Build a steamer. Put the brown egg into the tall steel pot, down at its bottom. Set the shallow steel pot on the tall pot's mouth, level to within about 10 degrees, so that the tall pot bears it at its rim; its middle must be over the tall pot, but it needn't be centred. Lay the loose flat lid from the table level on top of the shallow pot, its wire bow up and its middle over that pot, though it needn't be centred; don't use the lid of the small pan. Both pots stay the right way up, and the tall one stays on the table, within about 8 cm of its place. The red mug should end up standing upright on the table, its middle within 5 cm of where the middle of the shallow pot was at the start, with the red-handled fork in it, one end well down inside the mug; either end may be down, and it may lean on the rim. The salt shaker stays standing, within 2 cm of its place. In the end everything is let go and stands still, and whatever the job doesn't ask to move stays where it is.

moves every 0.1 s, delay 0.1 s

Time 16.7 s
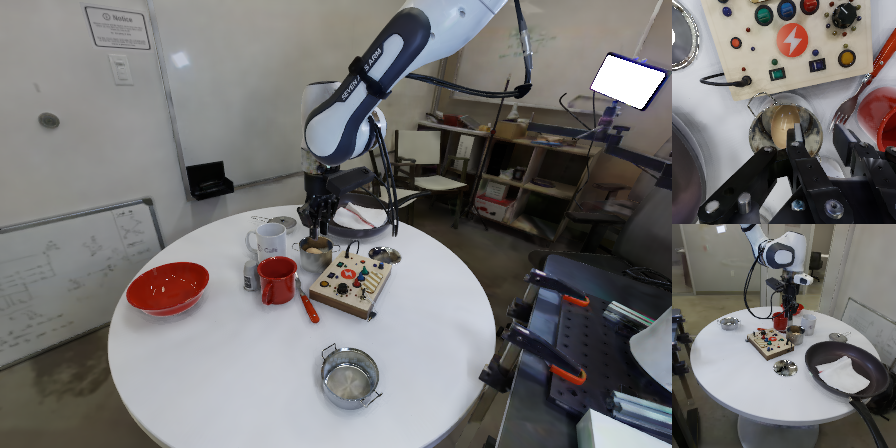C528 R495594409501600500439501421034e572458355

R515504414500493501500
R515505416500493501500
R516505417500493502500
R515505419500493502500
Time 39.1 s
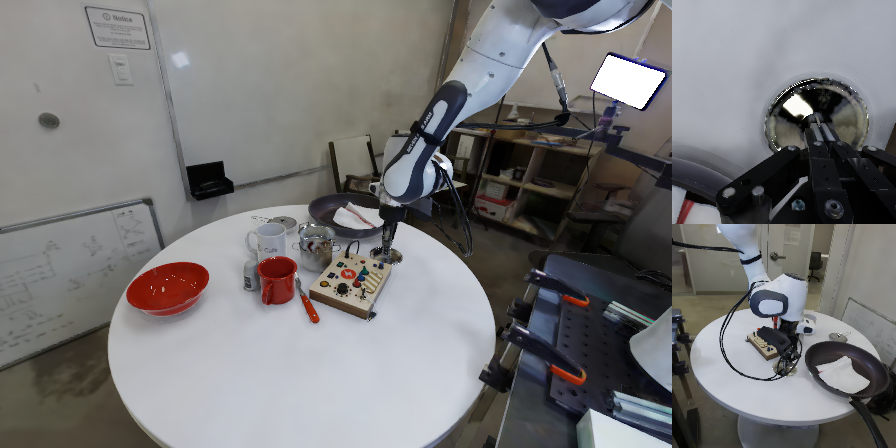C528 R544621436501600500470500405003e589468378

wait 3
R501489498
R503478496
R503455496
R503436496
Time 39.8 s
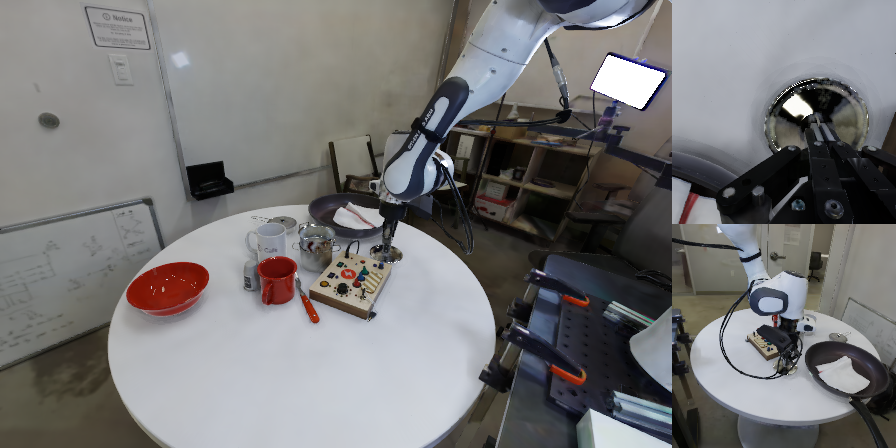C528 R544618436500600500470500405003e590465377

R502419495
R501409492
R491412487
R482419483497500500497
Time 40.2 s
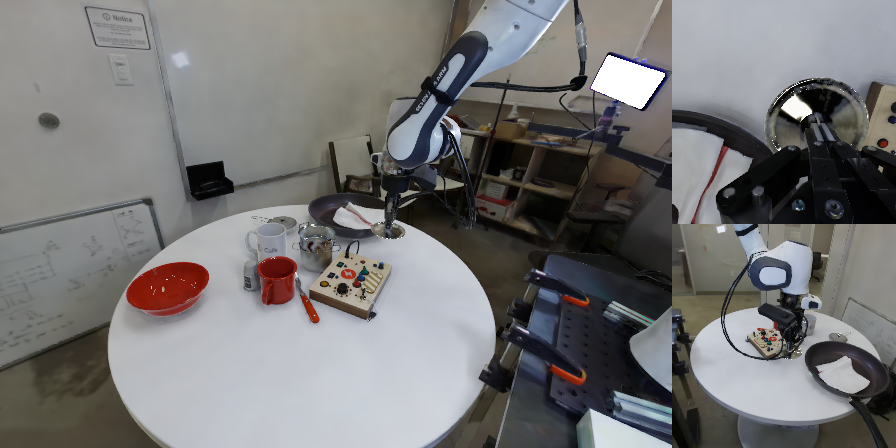C528 R543600438500600502470502405003e593453371

R464441479497501500497
R449461477497501499497
R432487476497502499497
R420506479497502499497
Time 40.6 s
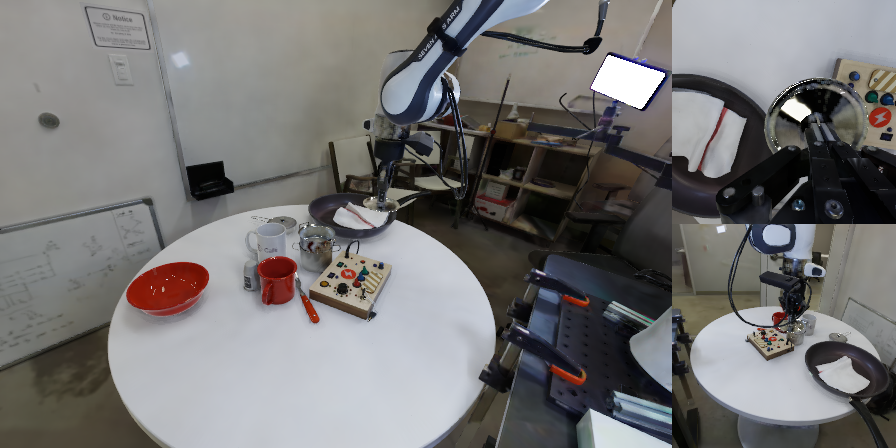C528 R533577432500600502471502404003e596442361

R416522483
R416534487
R425538493
R434537497
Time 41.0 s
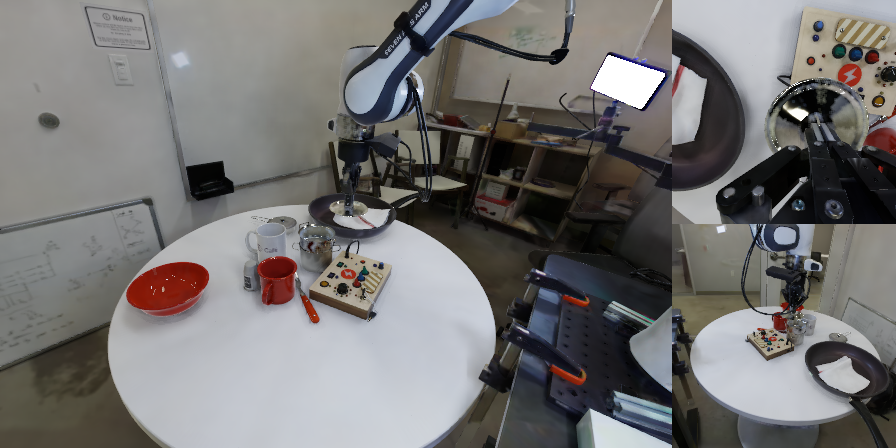C528 R512577424499600501471501404003e588446359

R449530502
R461523505
R476516509
R486511510
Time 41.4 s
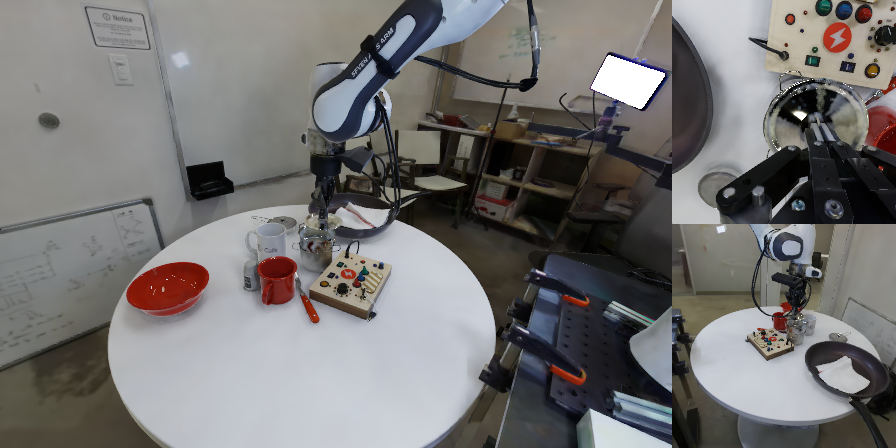C528 R496586420499600500471499404003e578457361

R492508510
R495506509
R496506507
R495505507
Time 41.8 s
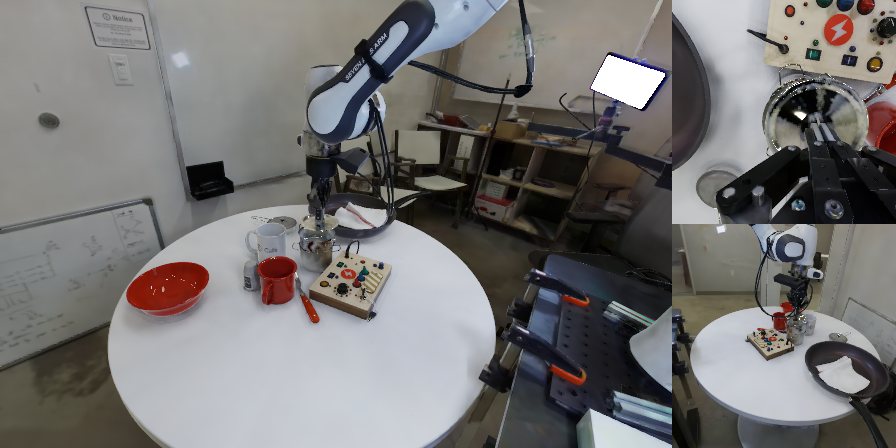C528 R494587421500600499470499405003e576459362

R495503506
R495501504
R497499502
R499498500
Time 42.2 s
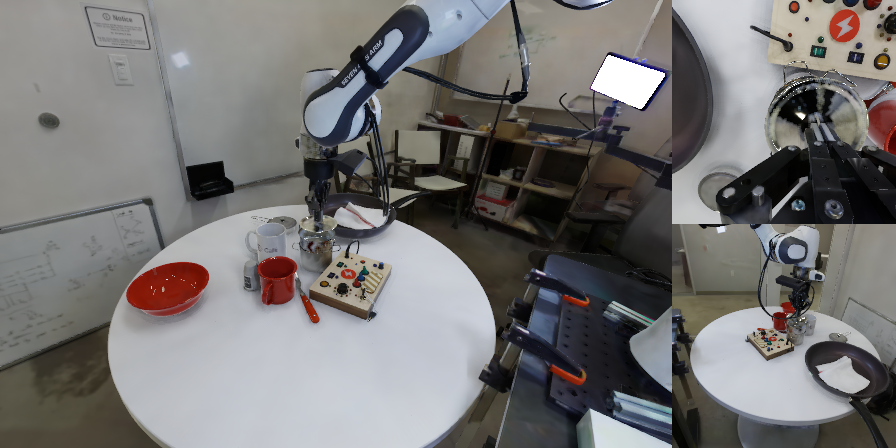C528 R493589422501600500469500405003e575462363

R500498499
R501498499
R501499498
R502499498
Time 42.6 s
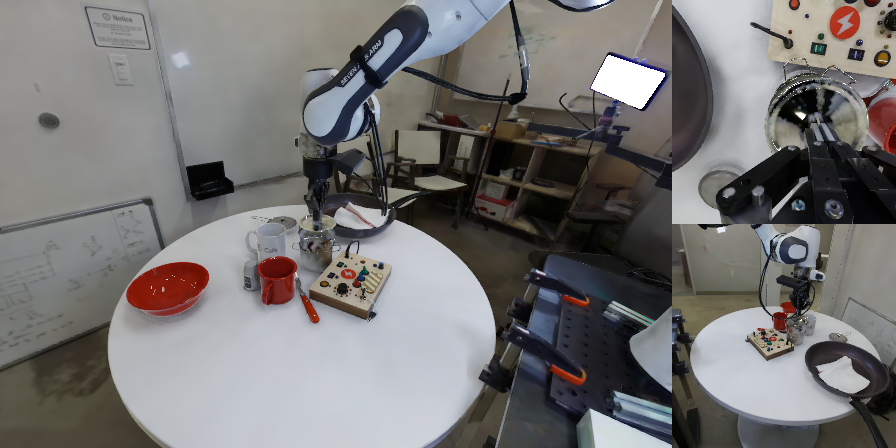C528 R492588423501600499469499405003e575462363

R502499498
R502499499
R502499499
R502499499
R502499499
R502499499
R502499499
R502499499
R502499499
R502499499
R502499499
R501498499
R501498500
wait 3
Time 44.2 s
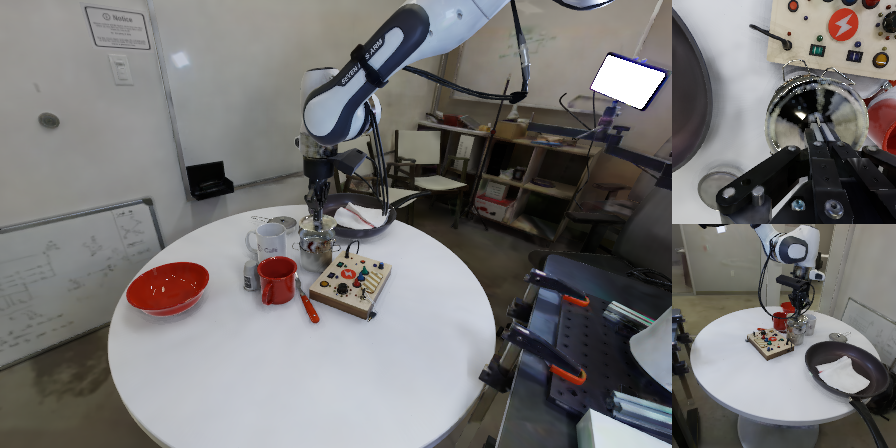C528 R493588422501600499469499405003e576462363

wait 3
R497507503
R494514505
R494518506
R494522506
R496520505
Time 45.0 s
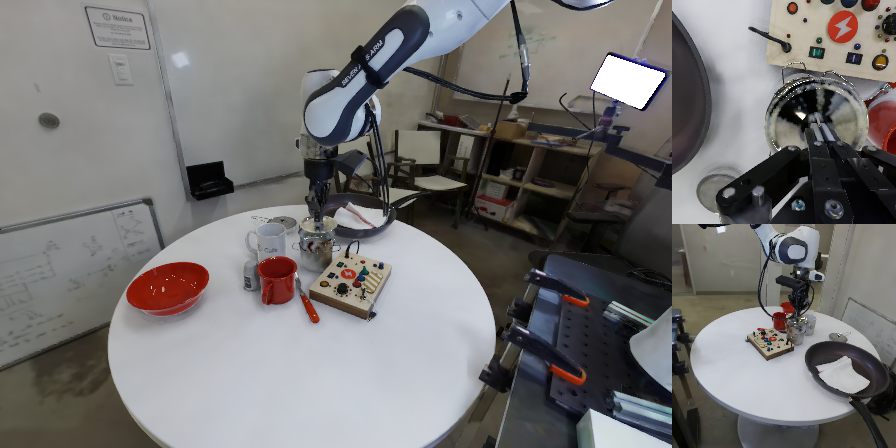C528 R493589422502600499469499405003e576462363

R497515504
R496511505
R495508505
R495507505
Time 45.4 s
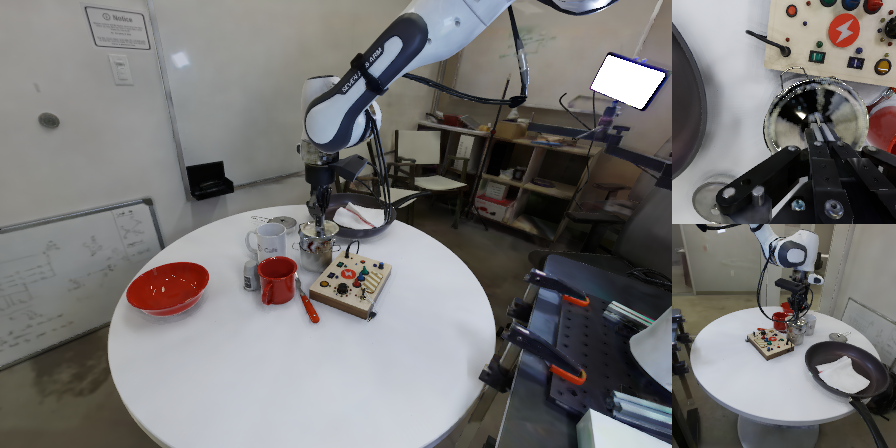C528 R494592421502600498469499405003e575463364

R495507505
R496512504
R497516503
R497513503
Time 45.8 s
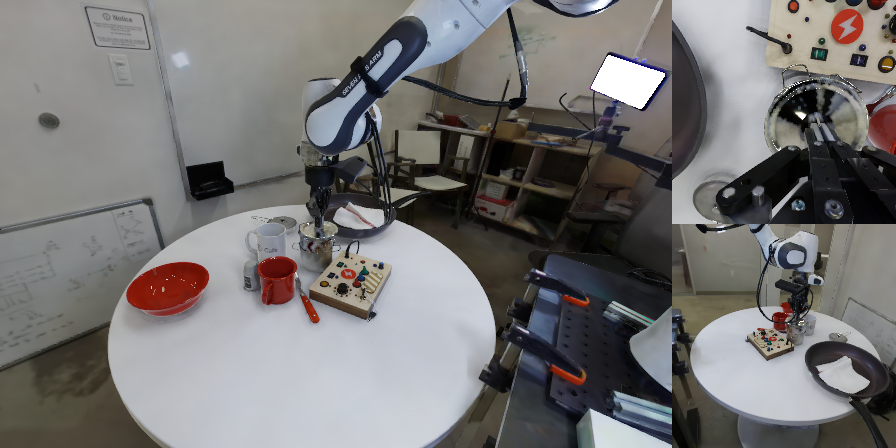C528 R494593422501600499469499405003e575464364

R497508503
R496503503
R496501503
R496501503
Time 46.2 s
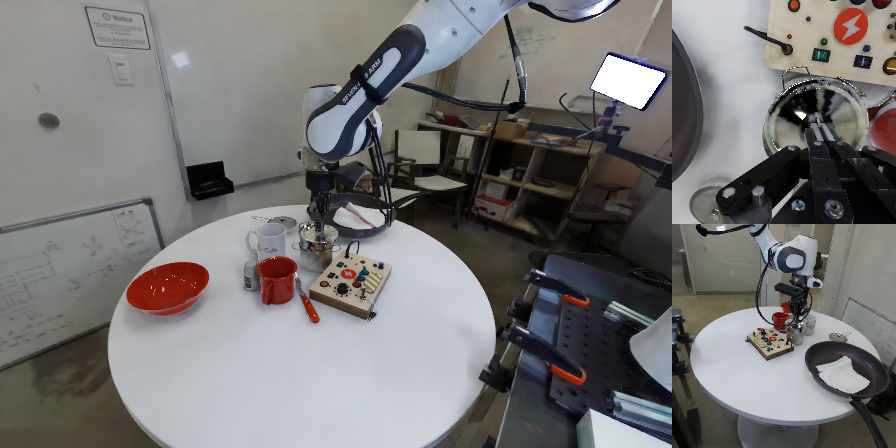C528 R494596422501600499469499405003e574465365

R496501503
R496501503
R496501502
R497501501
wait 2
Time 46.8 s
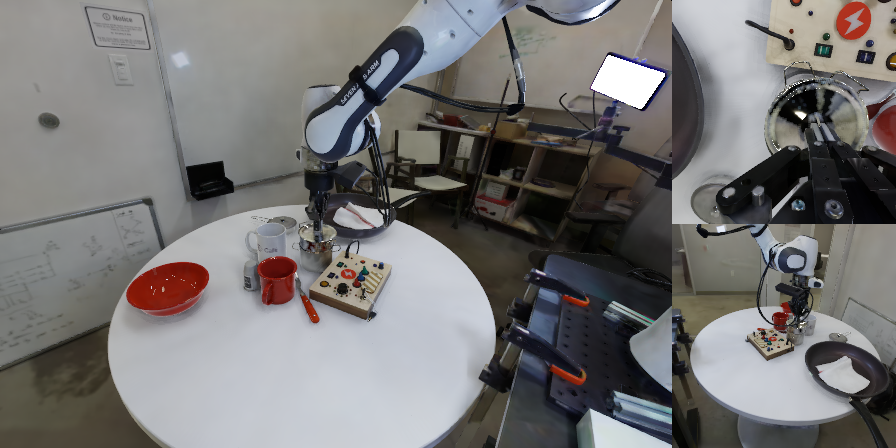C528 R493596423500600499469499405003e574466365

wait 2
R502500499
R502500499
R502500499
R502500499
R502500499
R502500499
R502500499
hold
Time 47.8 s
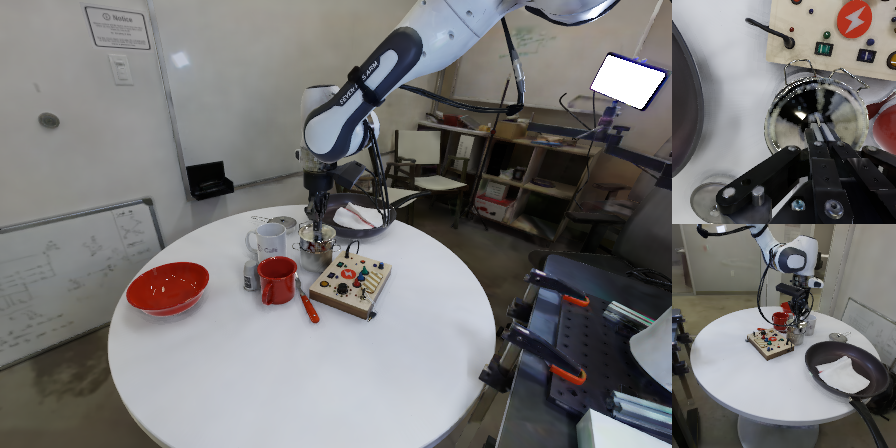C528 R493596423500600500469500405003e574466365

hold
R501500499500500500521
R501500499500500500521
R501500500500500500520
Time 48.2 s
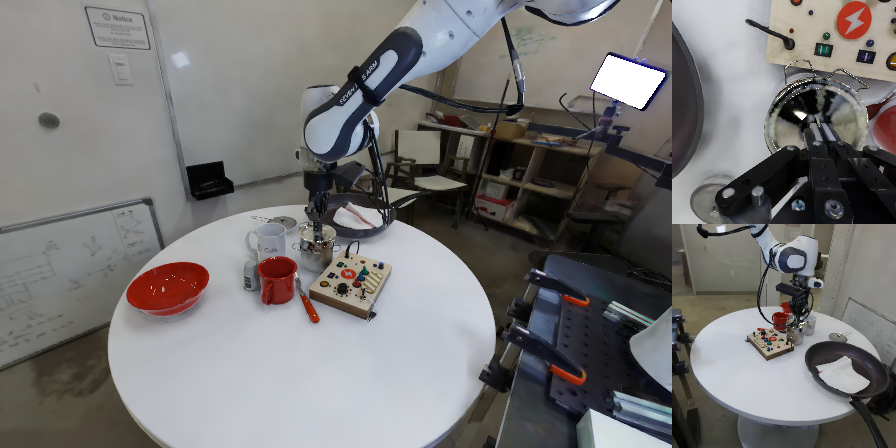C528 R493596423501600499469500405009e574466365

R500499500500500501510
hold
hold
hold
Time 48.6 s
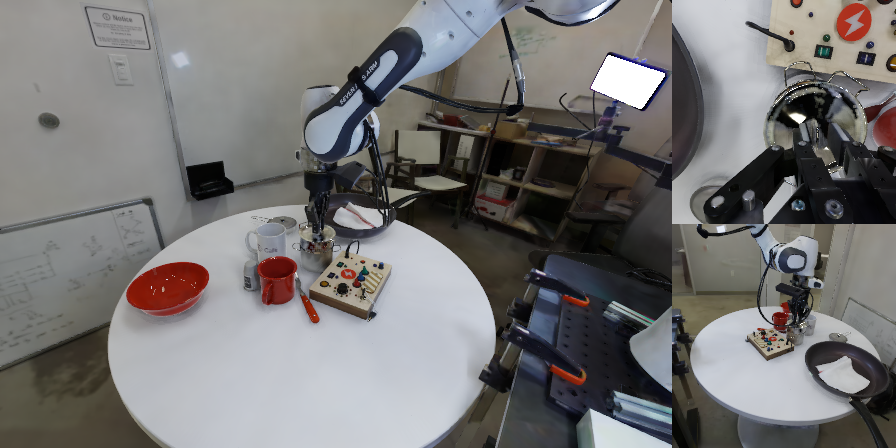C528 R493596423501600499469500405024e574466365

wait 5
R501488498
R504476496
R503464494
R503455492
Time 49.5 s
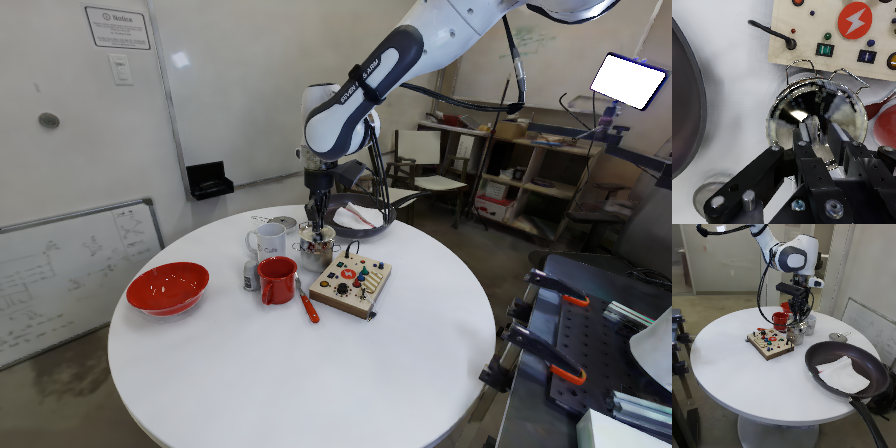C528 R493594423500600500469500405024e574465364

R496462480
R490473468
R477494453498500498512
R467511442498501498512
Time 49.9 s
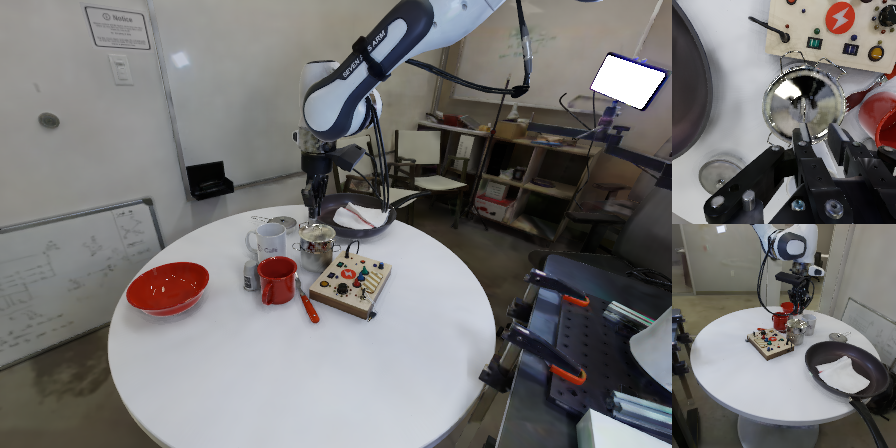C528 R490584420498600501471500404025e576459361

R464521442499501498509
R463526449
R470524466
R475520481
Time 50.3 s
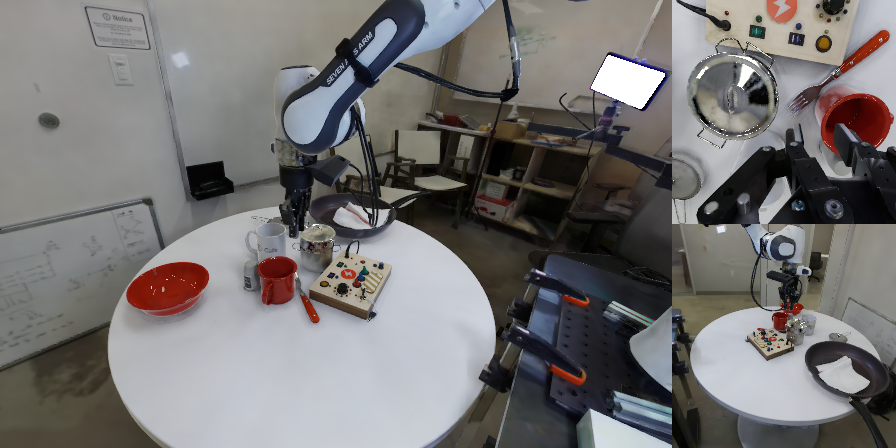C528 R481588404500600499471499404036e571460356

R483513496
R488508504
R491504507
R492503507
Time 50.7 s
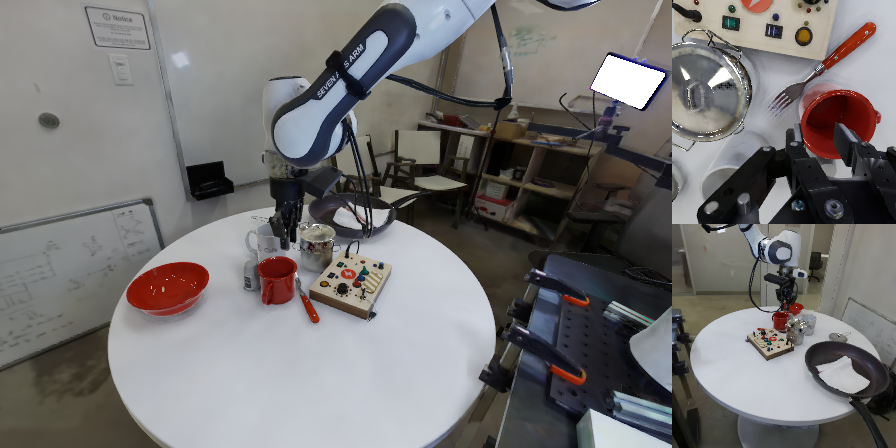C528 R477592397500600499471499404035e568463355

R492503506
R494503505
R497503503
R499502501
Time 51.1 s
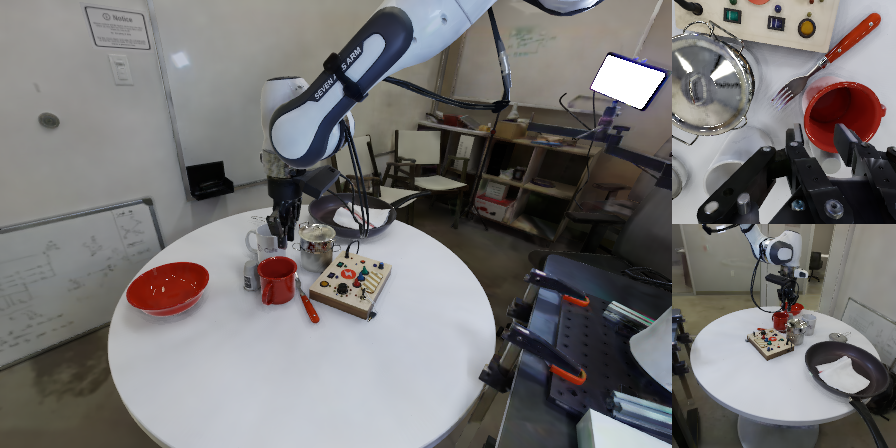C528 R475592399499600500470499405035e567465355

hold
hold
R502498498
R502498499
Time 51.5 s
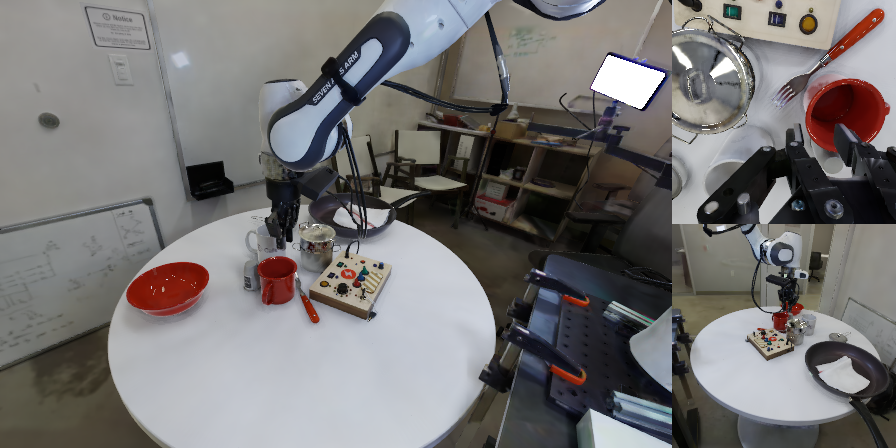C528 R475593399499600500470500405035e567466355

R502499499
R502499500
R502499500
hold
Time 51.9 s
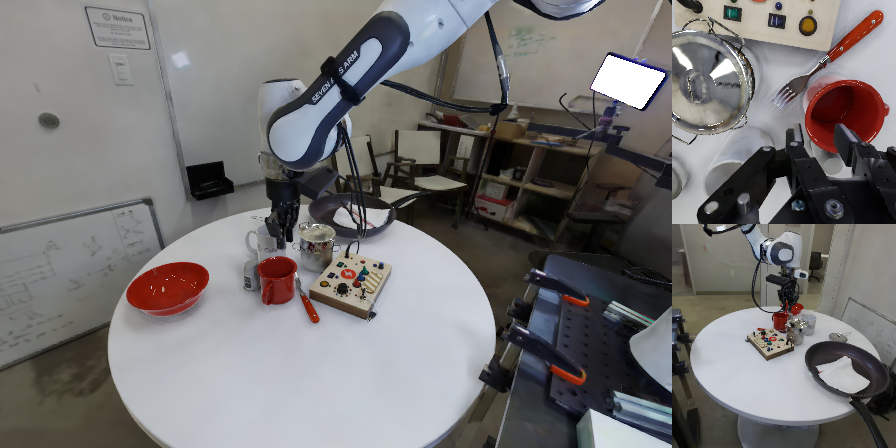C528 R475593399500600500470500405035e566466355

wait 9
R497511502
R494523504
R493536504
R492546505
R491545505
R489540506
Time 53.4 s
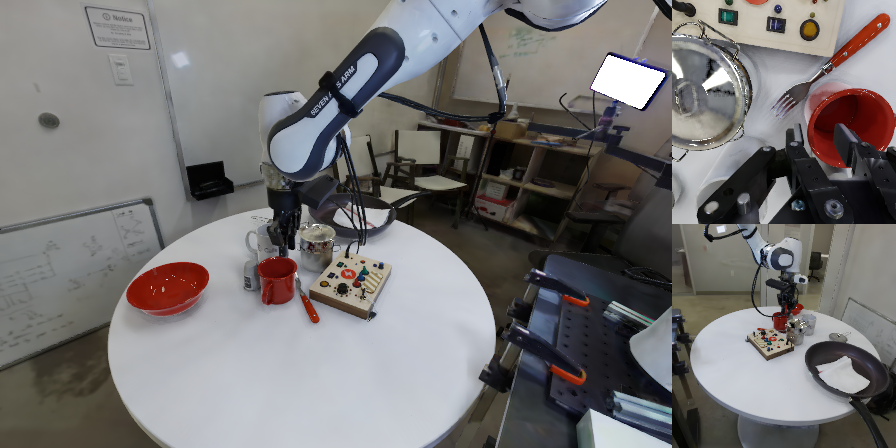C528 R476600399502600499470500405035e565470356

R491527504
R494516503
R494509503
R494506503
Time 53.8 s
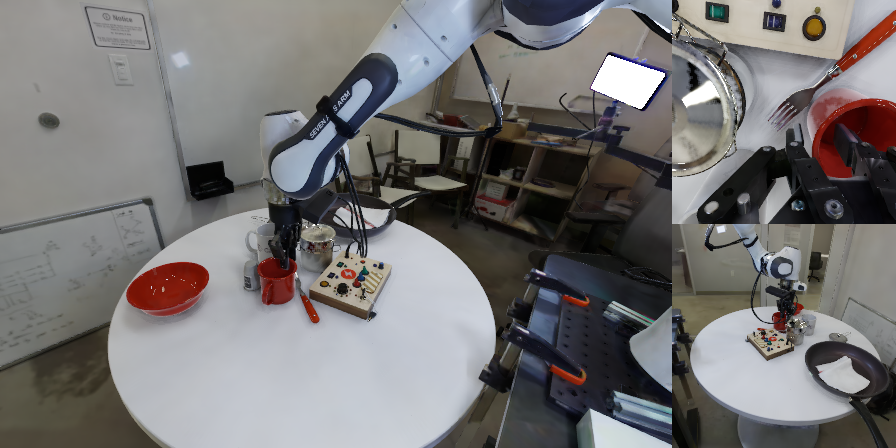C528 R476607399502600499470499405035e563475357

R494506503
R495506503
R495506503
R495506503
R496506502501500501464
R497506501500500501464
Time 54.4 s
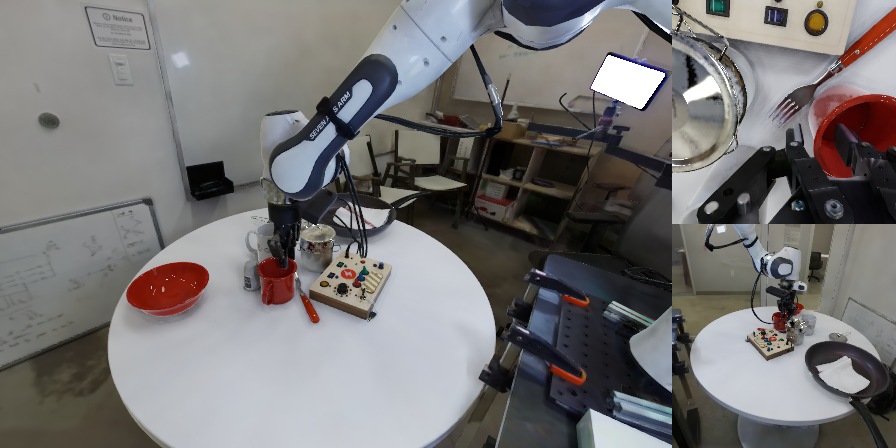C528 R476607399501600499470500405034e563475357

R498504500500500500467
R497502501500500500478
R497500501500500500487
R499500501500500500495
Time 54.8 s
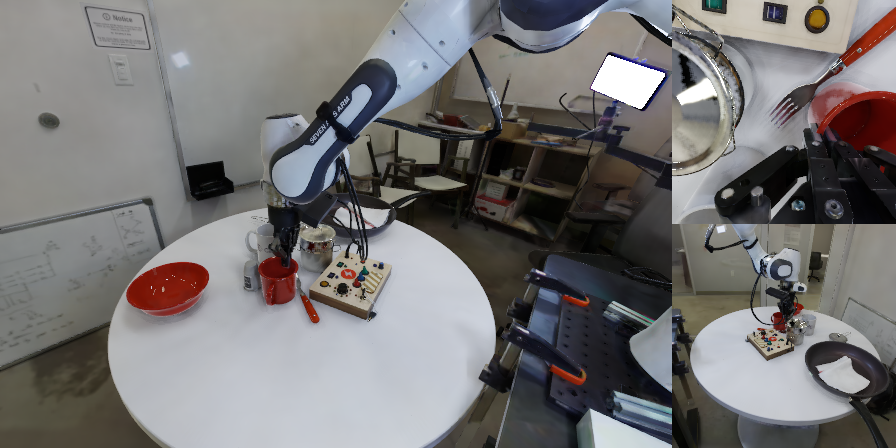C528 R475608399500600500470500405005e563476357

R500500501500500500495
R500500501500500500495
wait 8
R503492490
R506484481
R506471477
R507457474
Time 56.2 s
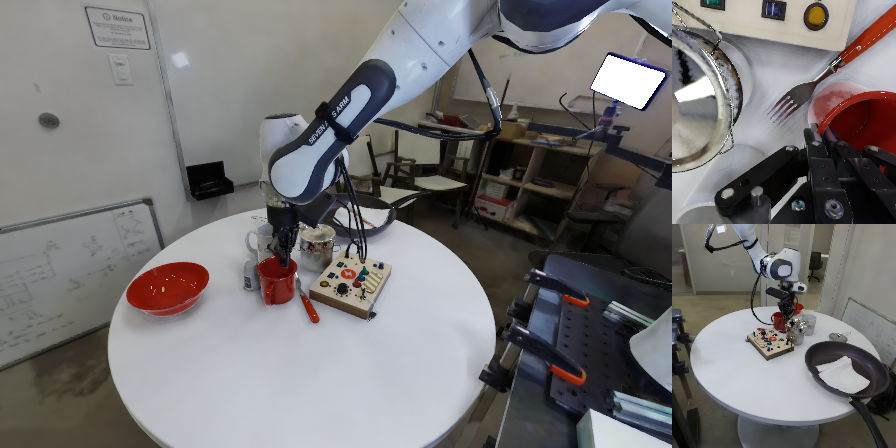C528 R474608398500600500470500405005e563475357

R512451475
R518450475
R533454462
R545458449
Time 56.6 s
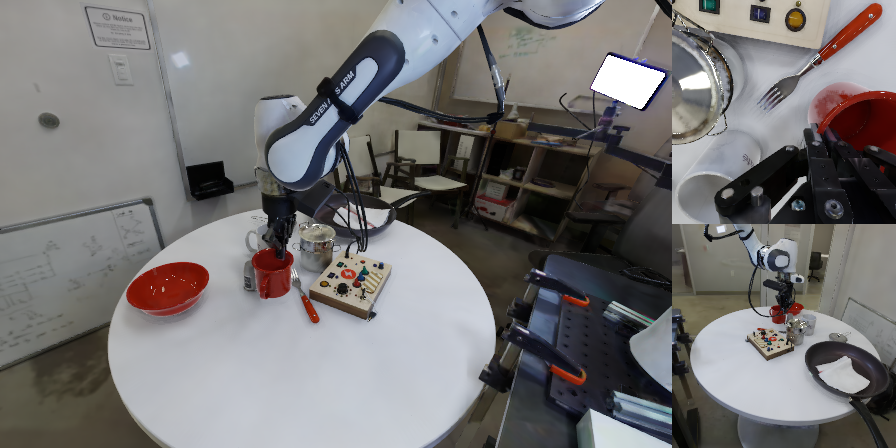C528 R474598394499600501471501404005e565467353

R555462434
R562463425
R568465420
R573466420
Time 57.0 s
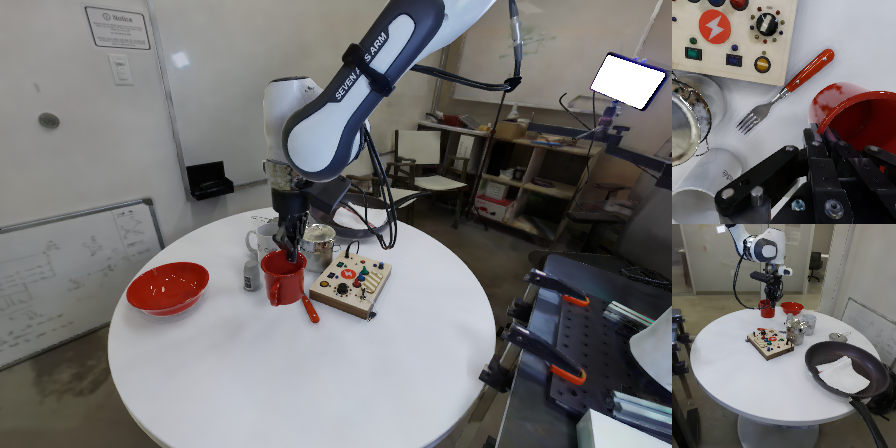C528 R483591379501600500471500404005e571453347

R576471421
R577475422
R572486429
R566496435
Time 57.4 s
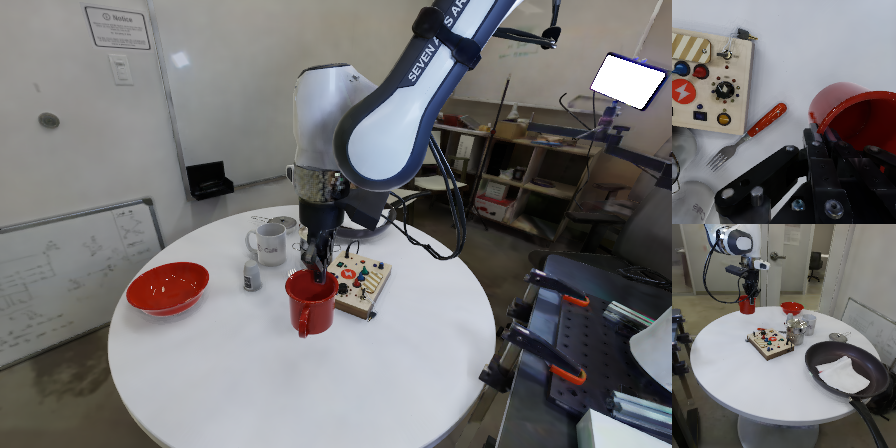C528 R497587359501600499471500404005e578441339

R552513453
R539526468
R525538484
R515547494
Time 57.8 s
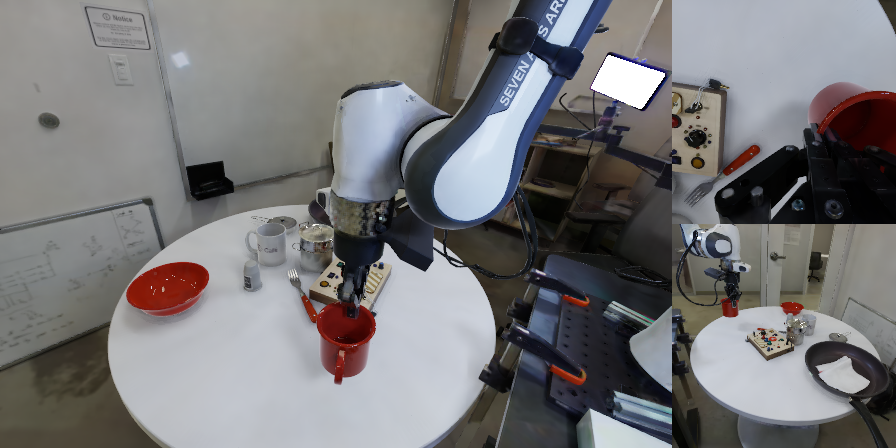C528 R513592342501600500471500404005e581437333

R507544498
R504539499
R499528499
R497519499
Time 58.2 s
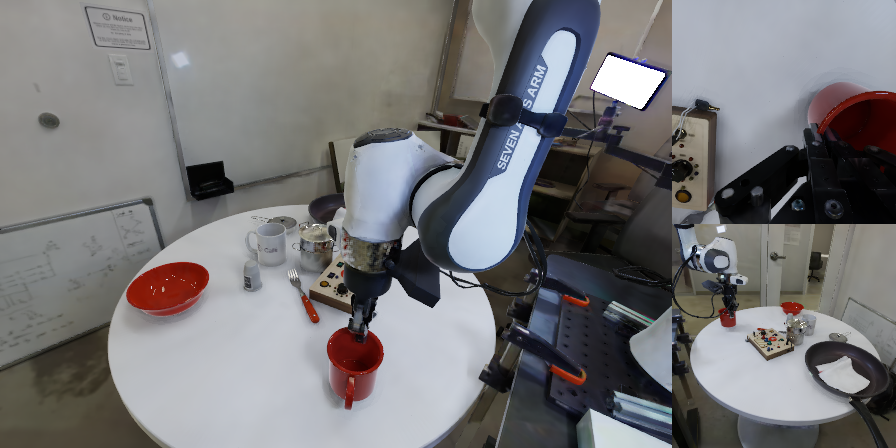C528 R516605341501600500471500404005e574443334

R496509499
R497502499
R499500498
hold
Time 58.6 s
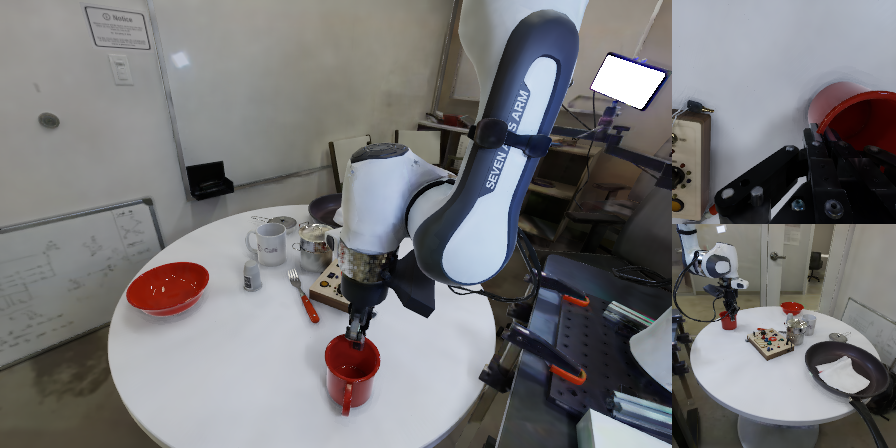C528 R515608341501600500471500404005e571446335

hold
hold
hold
hold
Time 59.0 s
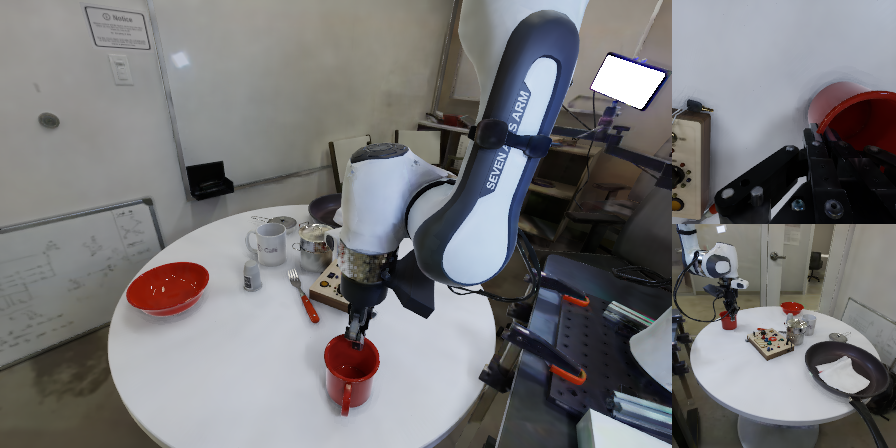C528 R515608341501600500470500404005e571446334

R501500498
R502500499
R502500499
R503500499
